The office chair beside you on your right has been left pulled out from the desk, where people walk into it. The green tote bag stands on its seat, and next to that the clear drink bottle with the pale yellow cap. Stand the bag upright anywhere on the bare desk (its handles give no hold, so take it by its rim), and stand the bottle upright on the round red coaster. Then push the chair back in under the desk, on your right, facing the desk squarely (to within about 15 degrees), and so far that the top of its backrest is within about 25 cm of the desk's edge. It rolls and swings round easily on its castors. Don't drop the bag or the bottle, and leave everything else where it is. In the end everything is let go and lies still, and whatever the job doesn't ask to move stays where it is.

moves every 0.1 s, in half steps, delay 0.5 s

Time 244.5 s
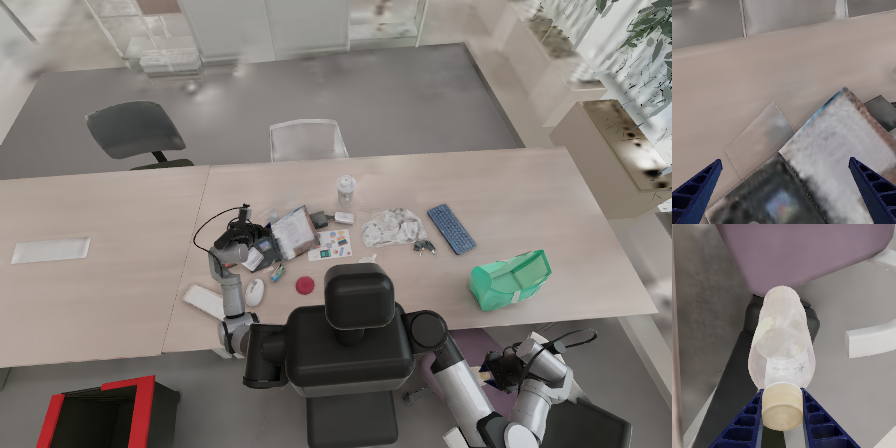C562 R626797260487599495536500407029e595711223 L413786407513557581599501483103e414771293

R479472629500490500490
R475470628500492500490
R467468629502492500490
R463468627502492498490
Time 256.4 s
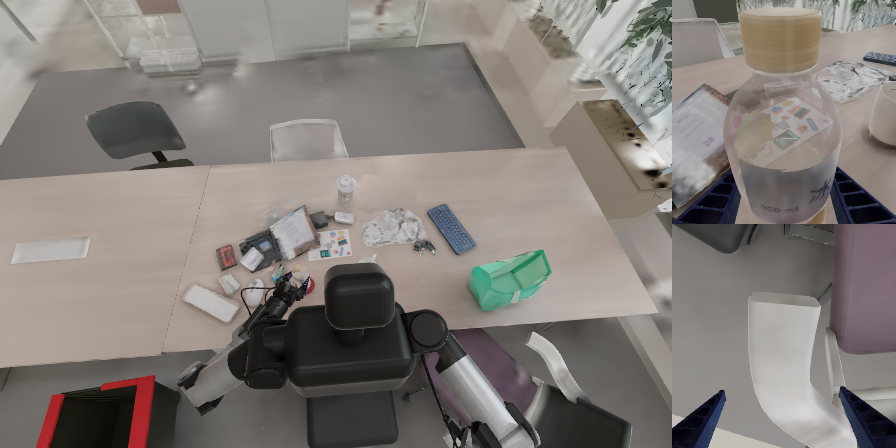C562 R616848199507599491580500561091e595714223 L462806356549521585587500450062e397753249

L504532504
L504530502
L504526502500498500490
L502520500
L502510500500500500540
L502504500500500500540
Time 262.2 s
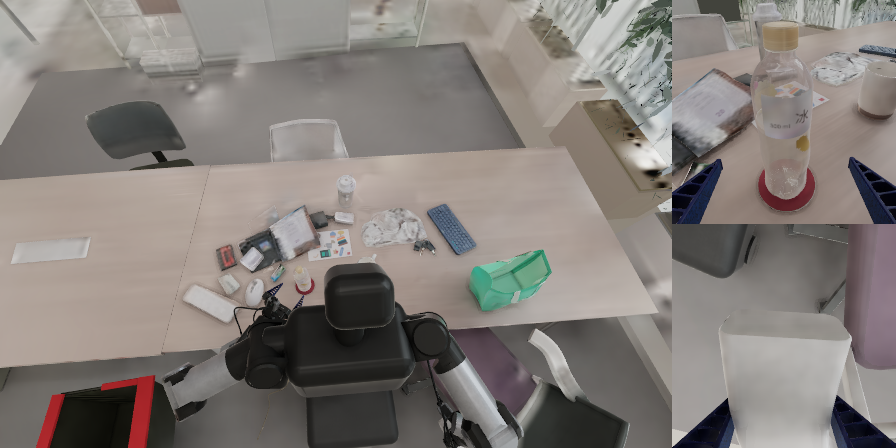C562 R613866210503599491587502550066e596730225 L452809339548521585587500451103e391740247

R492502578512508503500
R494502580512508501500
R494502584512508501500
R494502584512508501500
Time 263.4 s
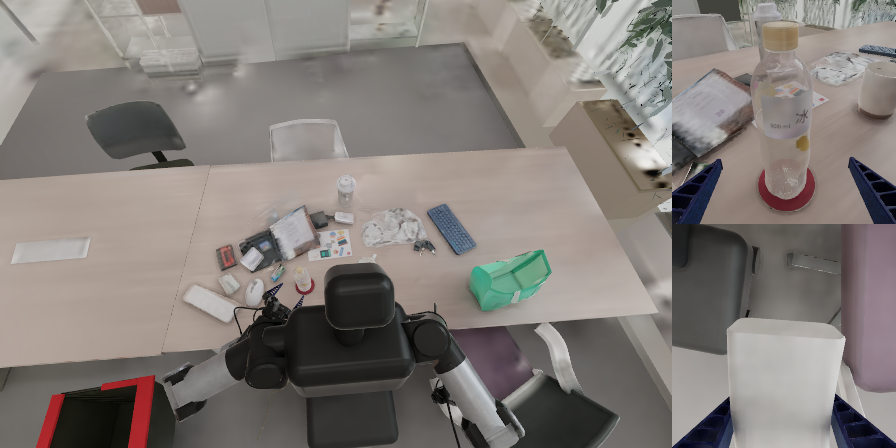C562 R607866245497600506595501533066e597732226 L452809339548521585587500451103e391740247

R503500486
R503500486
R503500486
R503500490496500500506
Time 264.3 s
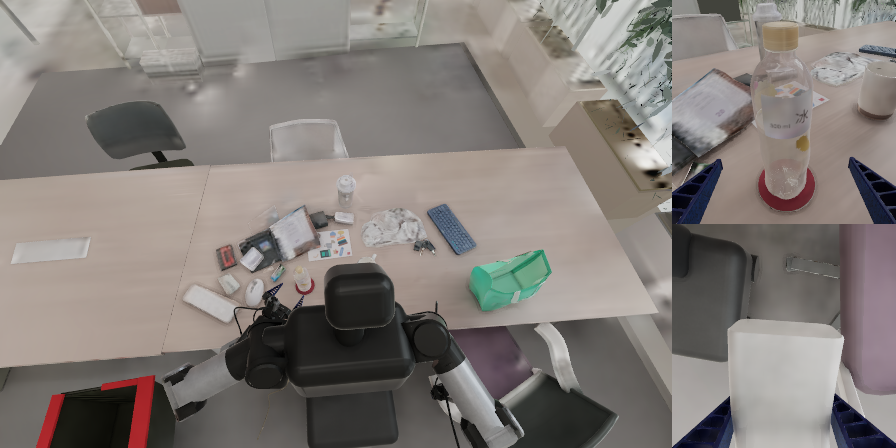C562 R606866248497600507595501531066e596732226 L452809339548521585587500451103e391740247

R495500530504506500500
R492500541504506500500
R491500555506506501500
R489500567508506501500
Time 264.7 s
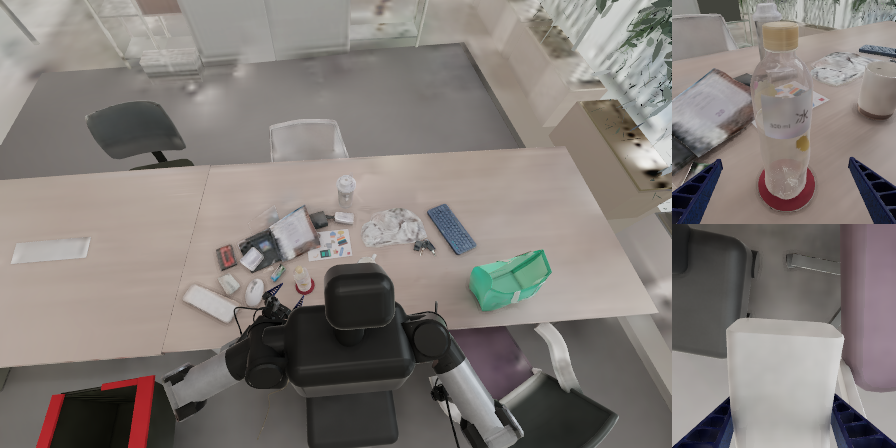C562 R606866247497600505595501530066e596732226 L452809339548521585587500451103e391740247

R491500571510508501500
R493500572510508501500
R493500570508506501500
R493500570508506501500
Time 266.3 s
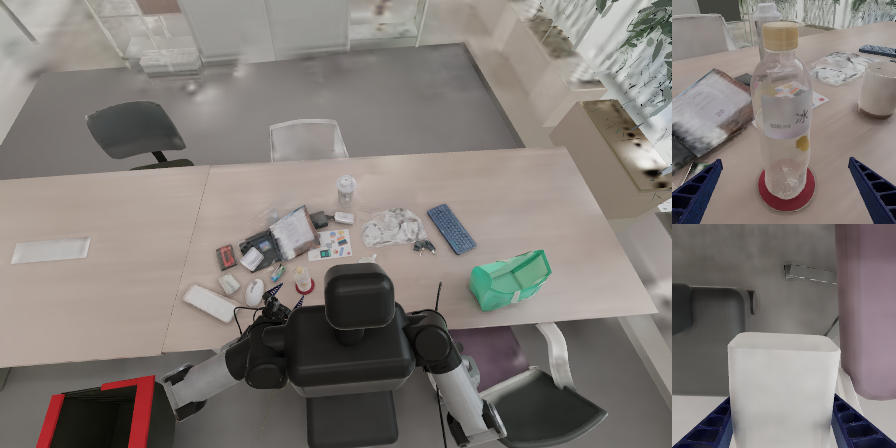C562 R601866271498599511599500515066e591743228 L452809339548521585587500451103e391740247

R500498516
R501498512
R501500506
hold
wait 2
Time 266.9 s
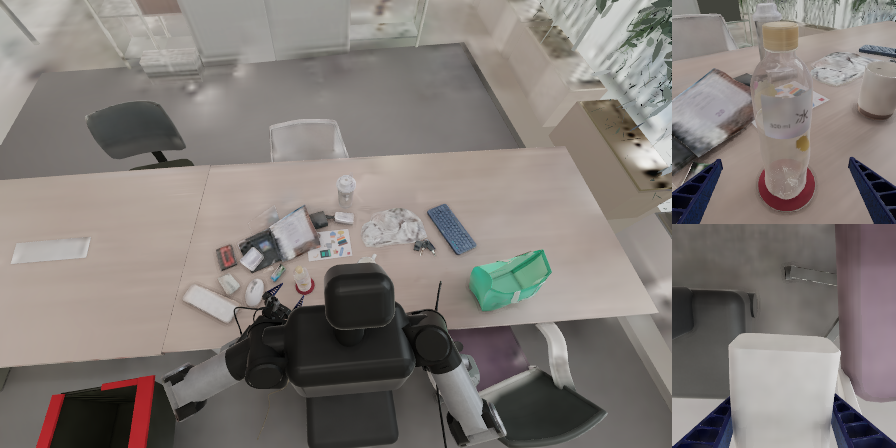C562 R601866273498599512599500515066e591744228 L452809339548521585587500451103e391740247

R502500500500500500526
R500500500500500500526
R499500492498500500518
R497502488
R497502490
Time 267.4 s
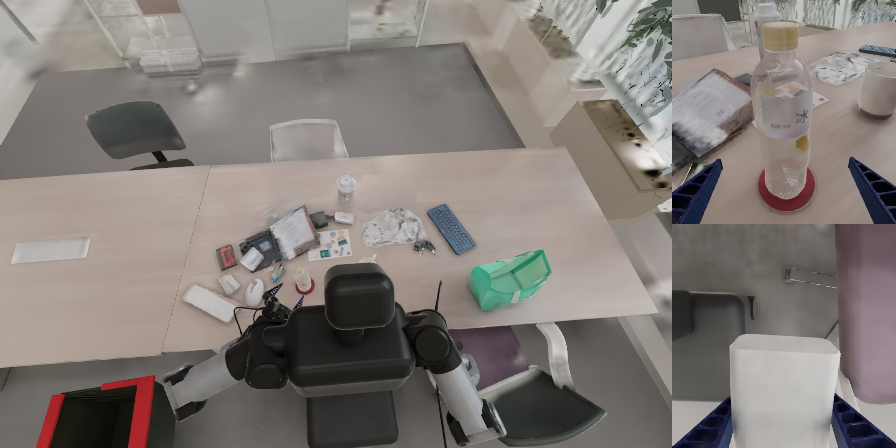C562 R601866274498599512599500515067e592744228 L452809339548521585587500451103e391740247

R497502492
R501500494
R501484494
R501466494
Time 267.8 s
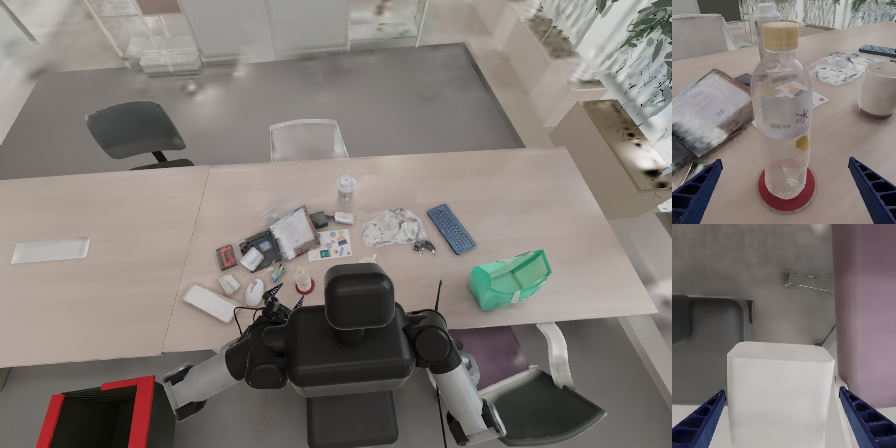C562 R602866275498599514599499516091e592744228 L452809339548521585587500451103e391740247

R505440494
R505422492
R513400487500506500500
R520386484500512500500
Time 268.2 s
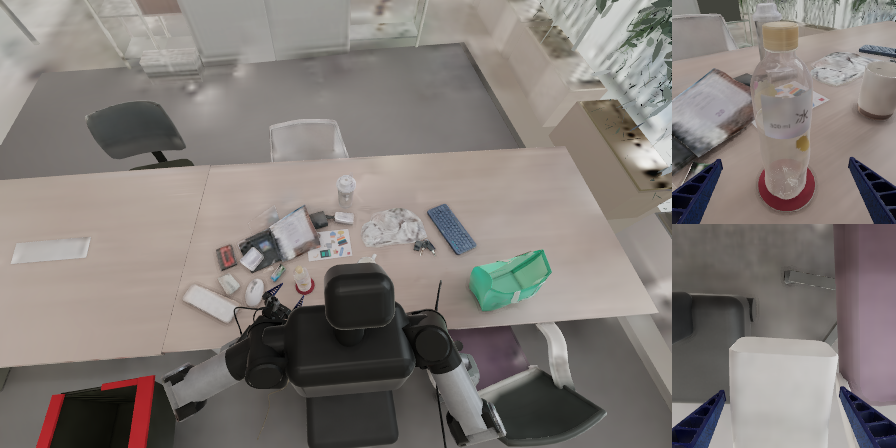C562 R601866274498599513599500516091e591743228 L452809339548521585587500451103e391740247

R540386480500526498495
R555390477502538498495
R571394475502546498492
R577396471500550496494
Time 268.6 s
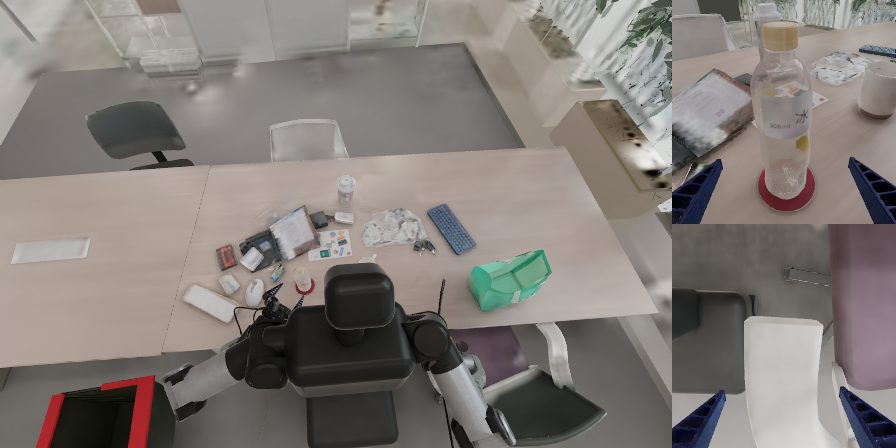C562 R602853272498599513599500514091e592732224 L452809339548521585587500451103e391740247

R581398470500552496491
R581400470500554496494
R587410456498556496492e474450503
R584418446498556496495e472470499
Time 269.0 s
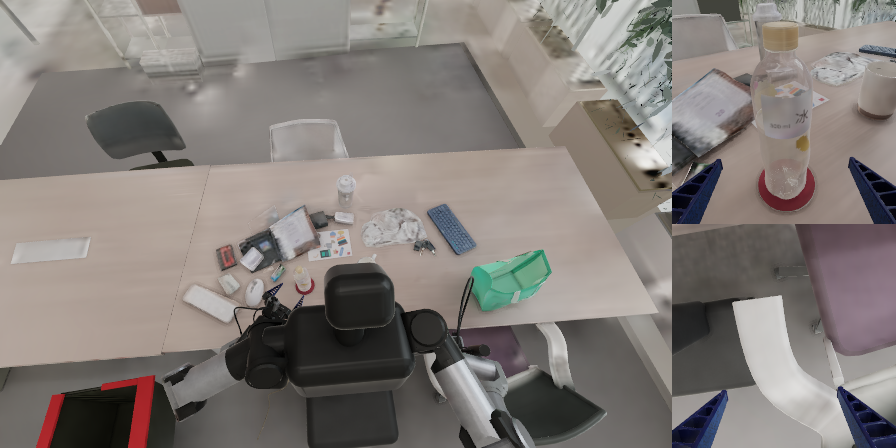C562 R610831267500599514600501491087e591711221 L452809339548521585587500451103e391740247

R582438428500558496494
R579452415500558496500
R574472399500558498500
R571486392500556498500
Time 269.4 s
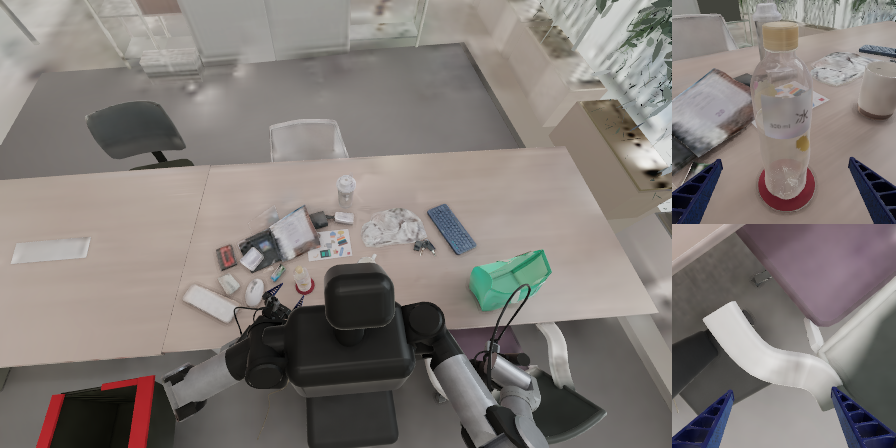C562 R625811261506599513588501453077e588694222 L452809339548521585587500451103e391740247

R563502390500554498500
R557510391500550498500
R550512404502542498500e520548496
R544510418502536498500e524548500
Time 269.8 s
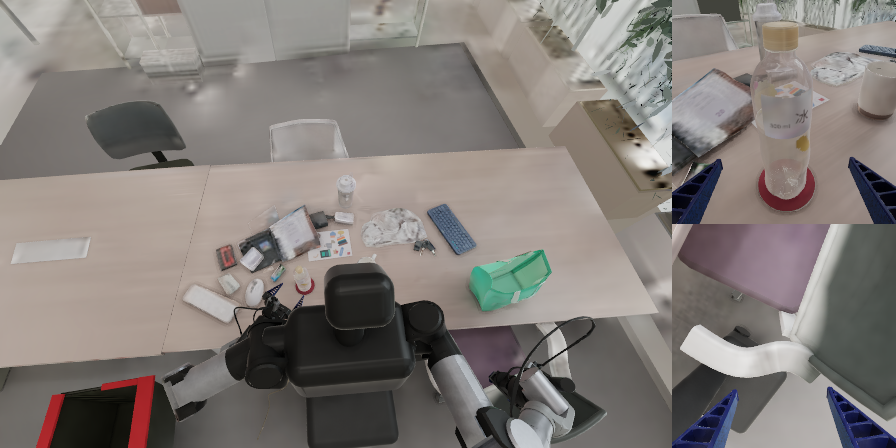C562 R640799246511599509562500422071e585692222 L452809339548521585587500451103e391740247

R534508439502530498500
R529506453500522500500
R519504470500514500500
R514502483500508500500
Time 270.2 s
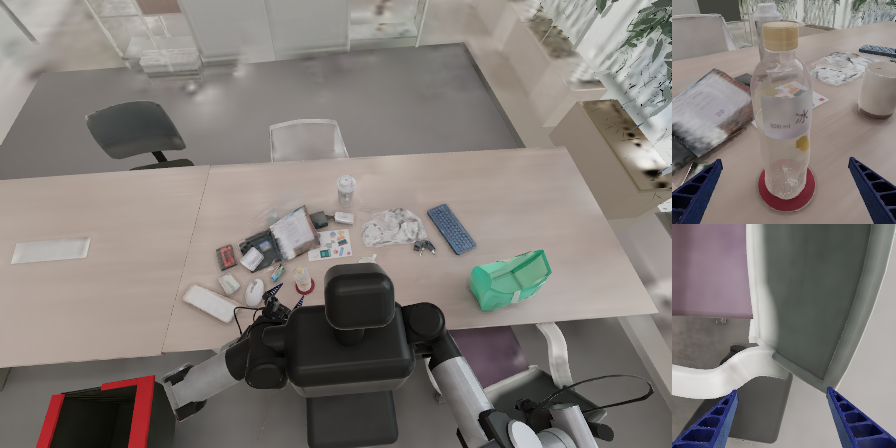C562 R652799223515599504530499404071e587697221 L452809339548521585587500451103e391740247

R507502495
R504502502
R502502504
R502502504
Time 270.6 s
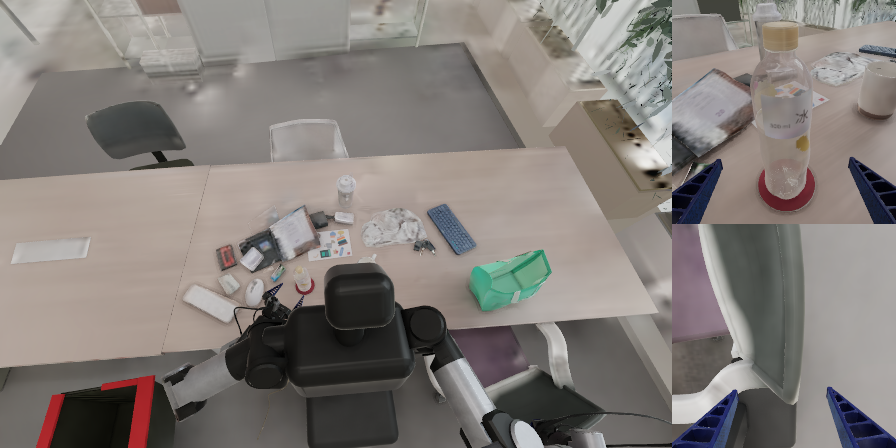C562 R658800211516599501511500401071e591704221 L452809339548521585587500451103e391740247

R502502504
R502502504
hold
hold
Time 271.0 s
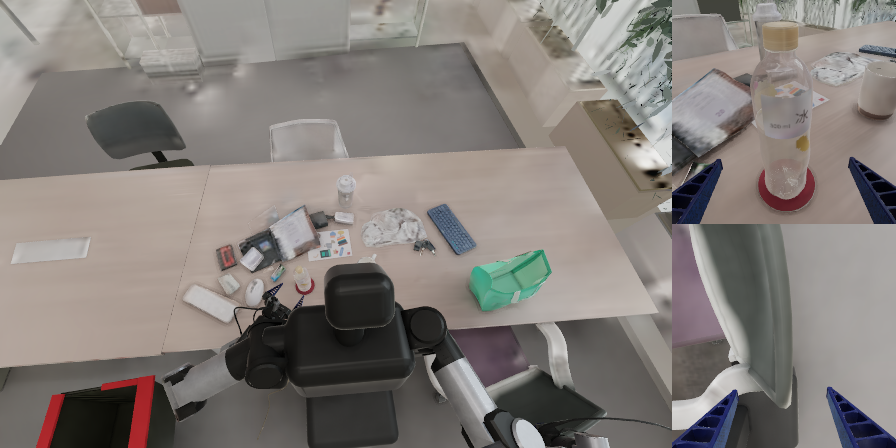C562 R659800209516599501508500400071e593705222 L452809339548521585587500451103e391740247

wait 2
R502516500
R502534500500500498500
R506560499500500496495
R506576499500502496495
R506574499500502500494
R508566499500500500494
R510544499500500500494
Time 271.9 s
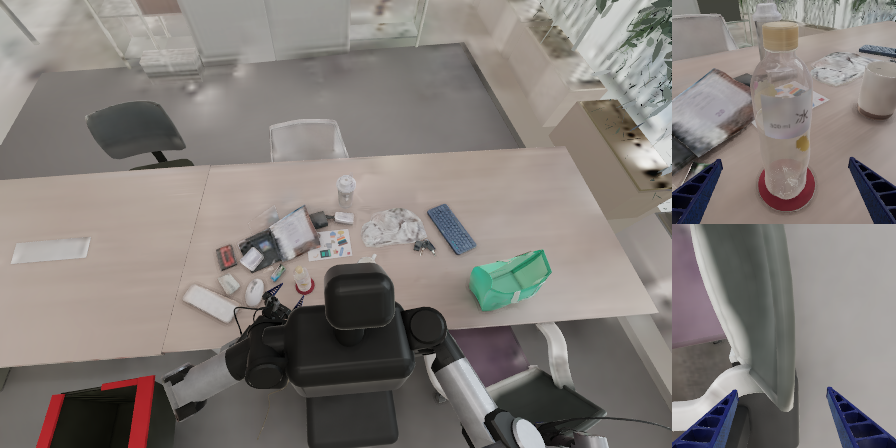C562 R660803209516599501508500400071e594707222 L452809339548521585587500451103e391740247

R504528500500500500494
R502510498500500500494
R500504498500500500494
R500500498500500500494
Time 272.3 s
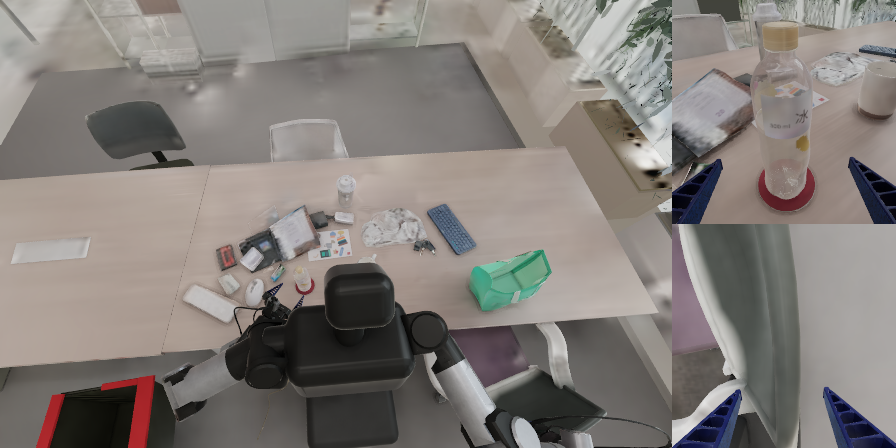C562 R661817209518598501508500400065e596716223 L452809339548521585587500451103e391740247

R500500500500500500494
R500500500500500500494
R500500500500500500494
R500500500500500500494
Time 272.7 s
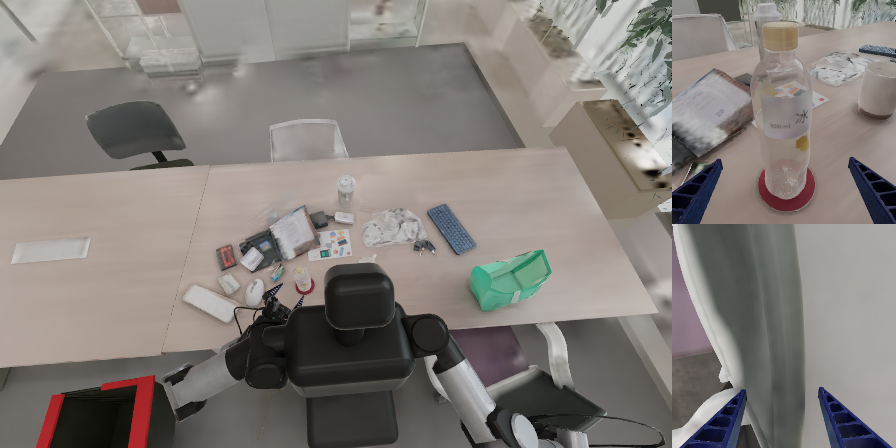C562 R662821209518598502508500400057e598720224 L452809339548521585587500451103e391740247

R500500500500500500494
R500500500500500500494
R500500500500500500494
R500500500500500500494
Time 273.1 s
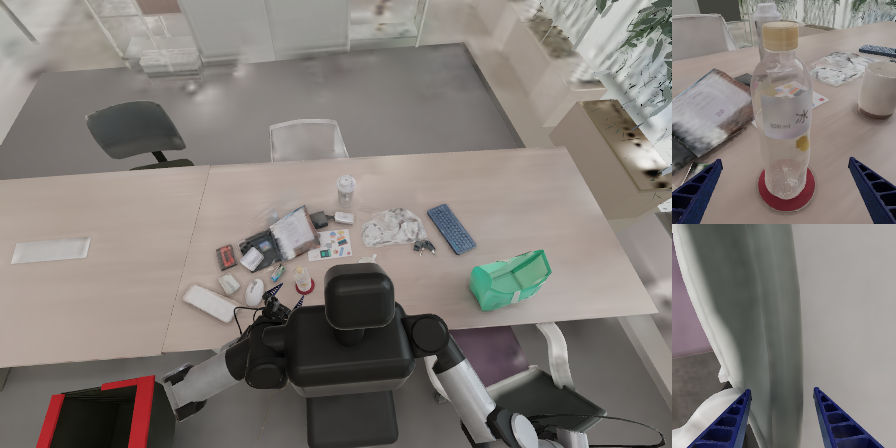C562 R662822209518598502508500400050e598721224 L452809339548521585587500451103e391740247

R500500500500500500494
R500500500500500500494
R500500500500500500494
R500500500500500500494
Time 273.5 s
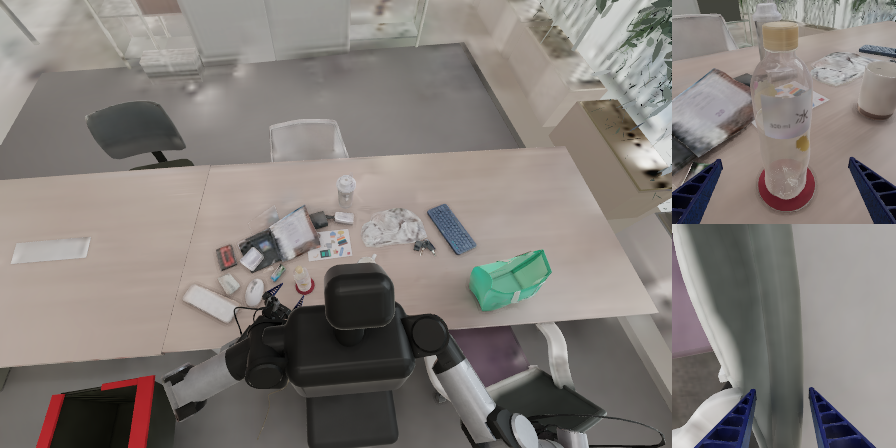C562 R662822209518598502508500400042e598721224 L452809339548521585587500451103e391740247

R500500500500500500494
R500500500500500500494
R500500500500500500494
R500500500500500500494
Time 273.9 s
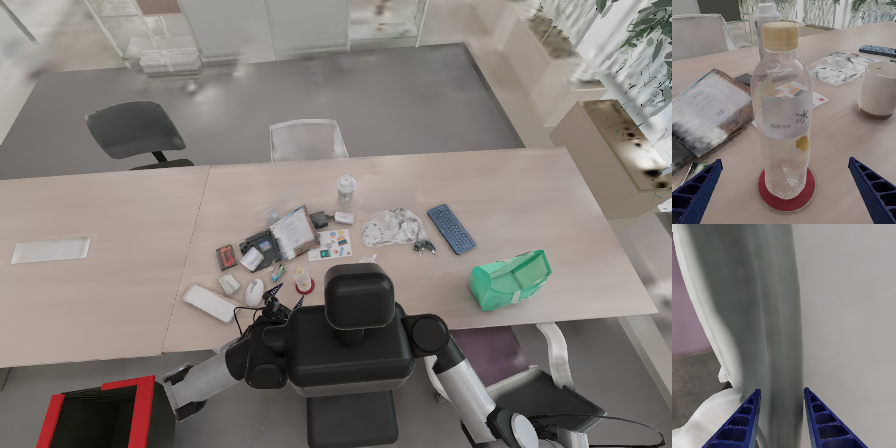C562 R662821209518598502508500400035e598721224 L452809339548521585587500451103e391740247

R500500500500502500494
R500500502500500500494
R500500502500500500494
R500500504500500500494
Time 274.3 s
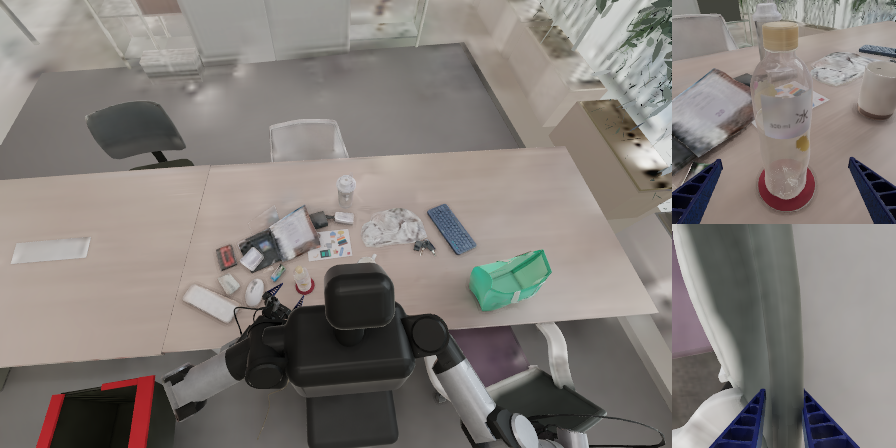C562 R662821209518598502508500400027e598721224 L452809339548521585587500451103e391740247

R500500502500500500495
R502500502500500500495
R502500502500500500507
hold
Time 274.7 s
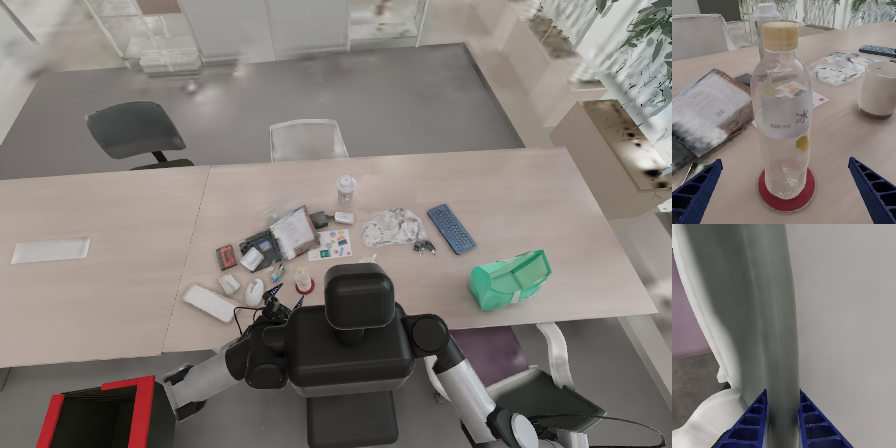C562 R662821209518598501508500400022e598720224 L452809339548521585587500451103e391740247

hold
hold
R500500504
R500500504
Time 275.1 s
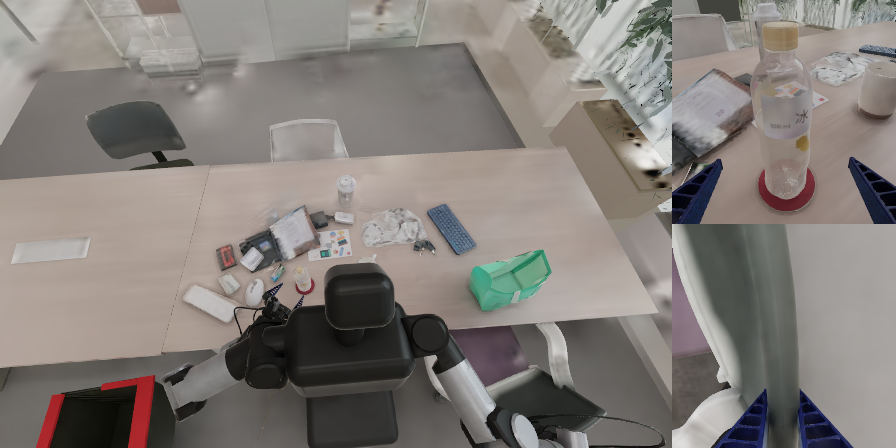C562 R662821209518598501508500400022e598720224 L452809339548521585587500451103e391740247

R499500508500502500500
R499500508500504500500
R497500514502506500500
R496500518502508500500
R494500523500510500500
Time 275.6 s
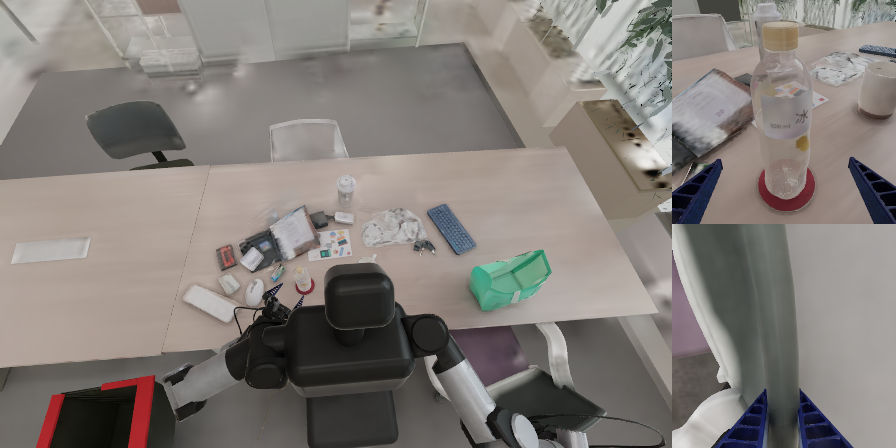C562 R662821209518598501508500400022e598720224 L452809339548521585587500451103e391740247

R491500527500510500500
R488500535500510500500
R488500543500512500500
R485500555502506500500
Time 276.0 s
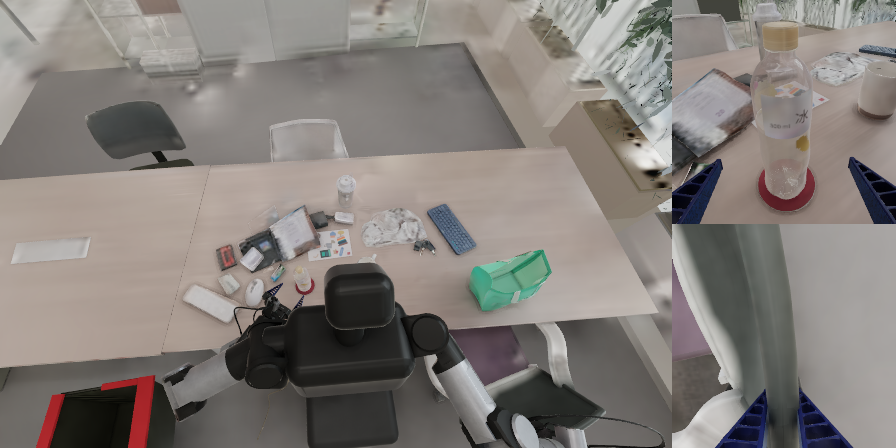C562 R662821211517598500504500400022e597719224 L452809339548521585587500451103e391740247

R484500563
R484500565
R486500565
R484500563
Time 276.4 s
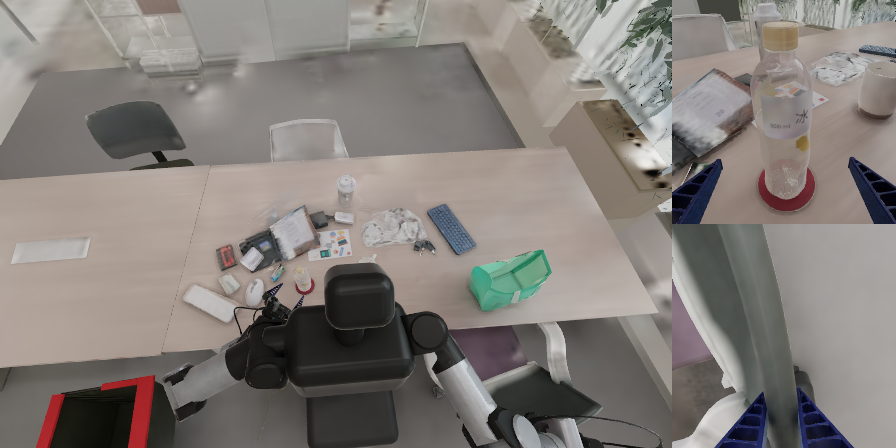C562 R660821216517598498494499400023e596715223 L452809339548521585587500451103e391740247

R484500561
R484500561
R486500561500500498500
R486500563
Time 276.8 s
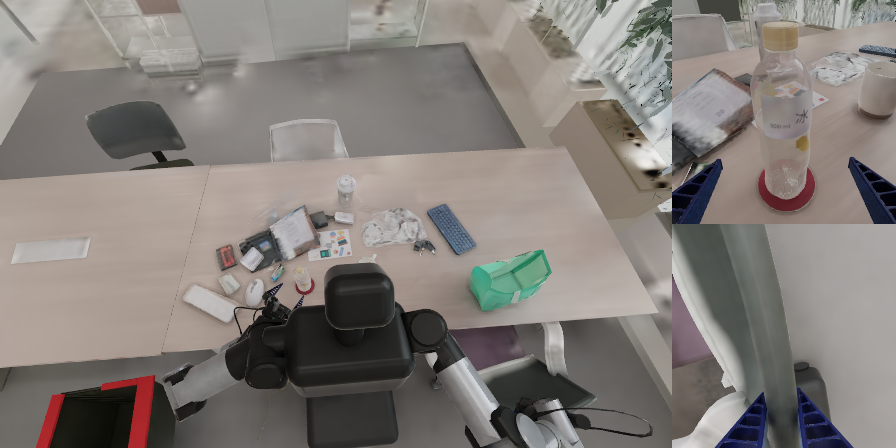C562 R656821227517598499492500400022e596711223 L452809339548521585587500451103e391740247

R486500565e513498509
R488500565e513502509
R490500565
R494498566
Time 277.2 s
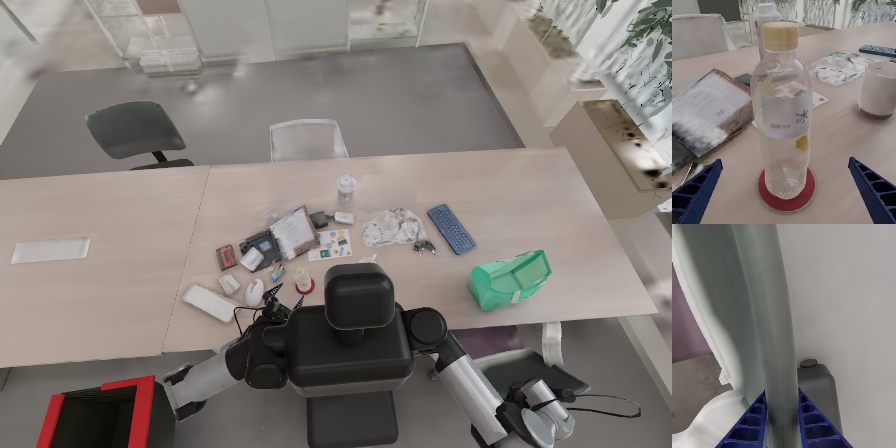C562 R653822239517598498491500400022e599706225 L452809339548521585587500451103e391740247

R494498566
R496498560
R499500554
R500500544
